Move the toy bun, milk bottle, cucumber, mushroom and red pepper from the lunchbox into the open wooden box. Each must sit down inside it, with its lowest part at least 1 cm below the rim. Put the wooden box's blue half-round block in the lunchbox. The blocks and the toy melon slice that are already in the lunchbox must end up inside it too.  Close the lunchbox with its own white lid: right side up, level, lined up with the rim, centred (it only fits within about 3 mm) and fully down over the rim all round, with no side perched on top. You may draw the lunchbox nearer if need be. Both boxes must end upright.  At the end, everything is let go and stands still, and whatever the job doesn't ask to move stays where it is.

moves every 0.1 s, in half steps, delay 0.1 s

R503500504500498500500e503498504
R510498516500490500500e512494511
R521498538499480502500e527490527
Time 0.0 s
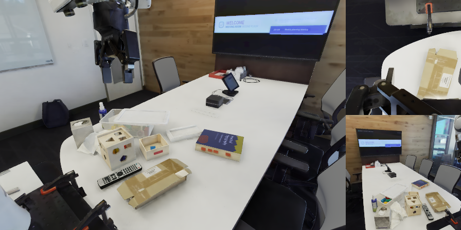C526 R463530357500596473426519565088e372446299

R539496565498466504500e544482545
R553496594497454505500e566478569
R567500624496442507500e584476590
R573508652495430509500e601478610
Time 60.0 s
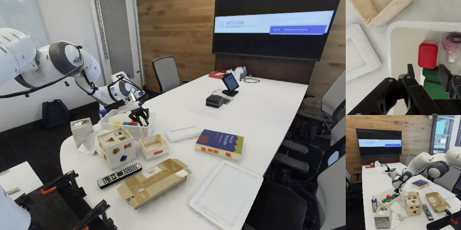C526 R451640501537593497408536516039e399525399

R502522510502500505500
R502518510504500506500
R501520507502500505500
R499522506502500505500
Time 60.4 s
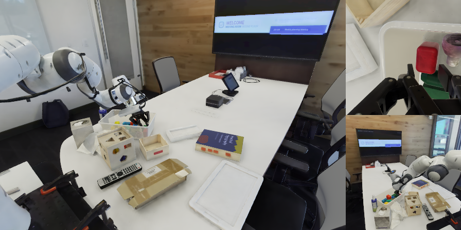C526 R451643501537593497408537515039e399530399

R498524504502500505500
R497520505504500506500
R500514504504500506500
R502514505504500506500
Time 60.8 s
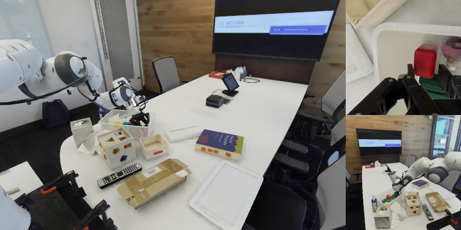C526 R451646501537593497408537515039e400533398

R504514506504502506500
R503518508504502506500
R502520505504502506500
R499520502501500507500
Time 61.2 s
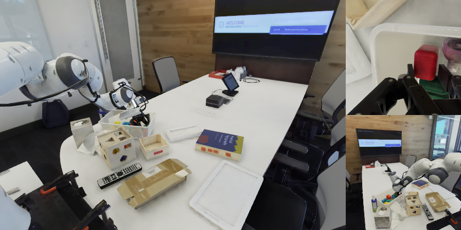C526 R451648501537593497408537515039e400535398

R496518498501500507500
R496512498501500507500
R497508501501502507500
R497506501501502507500
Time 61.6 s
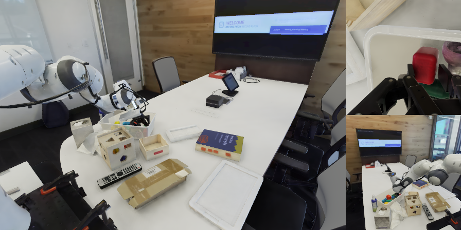C526 R451650500537593497408537514039e401537398

R497506501501502507500e512498499
R497506501503500508500e512496499
R497506501504500506500
R498504499
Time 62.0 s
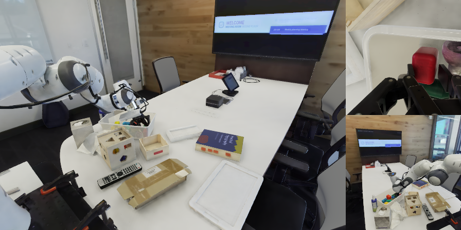C526 R451650500536593497408536515039e401538397

hold
hold
hold
hold
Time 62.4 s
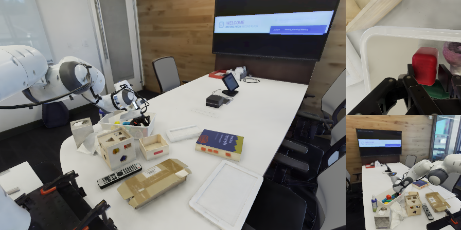C526 R451651501535594498407534516039e402538397

R499498497
R500496496
R498494495
R500494496
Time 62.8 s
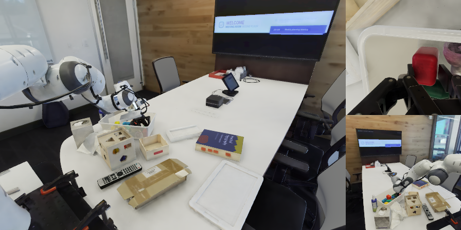C526 R451651501534594499407534516039e402537397

R499496497497500501461
R499496497498500499461
R500498500498500499464
R500498500498500499464
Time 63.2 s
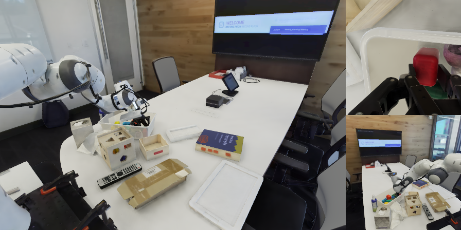C526 R451651500534594498407534515036e402536397

R500498500498500499464
hold
hold
hold
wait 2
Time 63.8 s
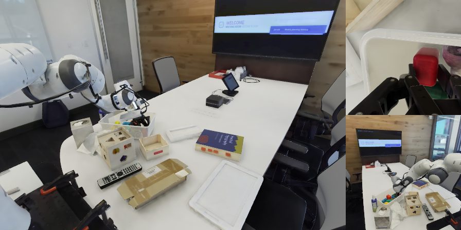C526 R451651500534594498407534515036e402536398

R503500504
R503500504
R503500504
R501502503
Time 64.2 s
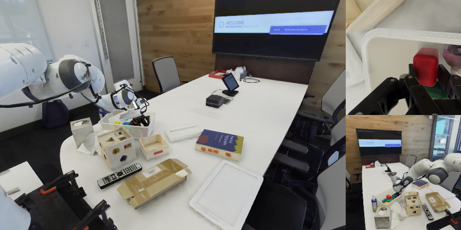C526 R451650500534594497407534515036e402536398

R501504503
R499504502
R499504502
R499504502
R501504503
R502504501
hold
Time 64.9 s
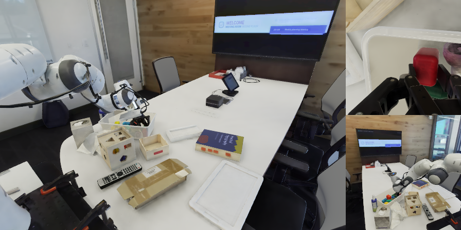C526 R451650500535594497407535515036e402536397

hold
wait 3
R496464489
R495428479497502501490
R493410478
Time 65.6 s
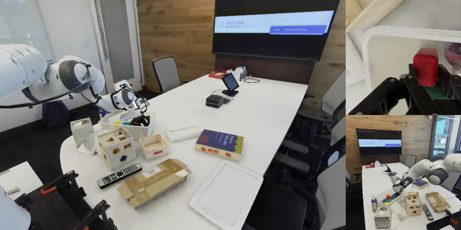C526 R451650500535594498408535515036e402535398

R489404477
R485386472
R483372467496498504490
R488360462496500504490
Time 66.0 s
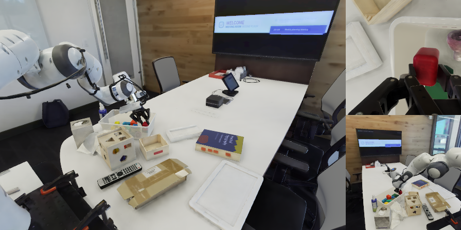C526 R452637502536593498408535516036e400524399

R492350458
R499378445497516505490
R504406435497530505490
R511448425499540506490
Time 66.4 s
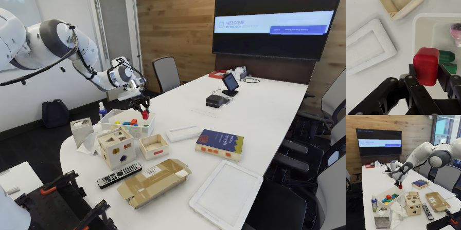C526 R454617501535594498408535519036e399509397

R514476420499544506490
R523504415502546505490
R532520411502548505490
R522518426502538505490
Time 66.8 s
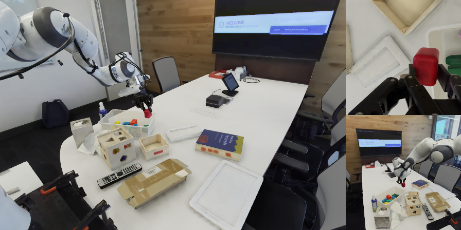C526 R460613493533594492413534536036e400503396

R517518435502540505490
R514518442504546506490
R518522437504552506490
R524528431504554506490
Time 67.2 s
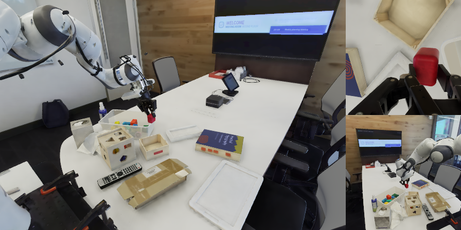C526 R465617485530594486421533552036e401502396

R530538428504554506490
R531544426502554505490
R518536442502540505490
R515532449502536505490
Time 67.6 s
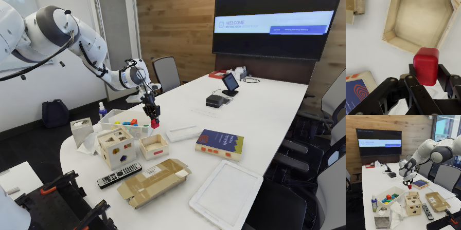C526 R471622476525595480436531570036e404503395

R509526455503532504490
R508524457501532503490
R507522459501528503490
R501516467501522503490
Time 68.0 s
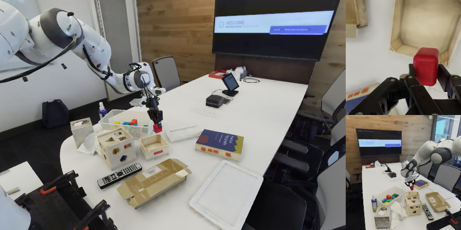C526 R475626471521595478445530578036e407505395

R499514470500520504490
R498510472500518504490
R498510472501516503490
R500510473501516503490
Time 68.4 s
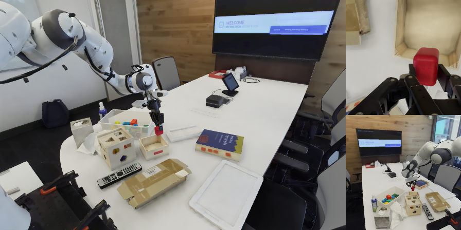C526 R477627468519595477451530582036e408506395

R498510472501516503490
R498510472501516503490
R495508475501512503490
R492506480501510503490
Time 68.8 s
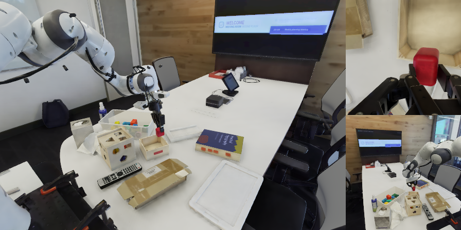C526 R478628466518595476454530584036e409506395

R490504484501508503490
R489504486501508503490
R489504486501508503490
R489504486501508503490
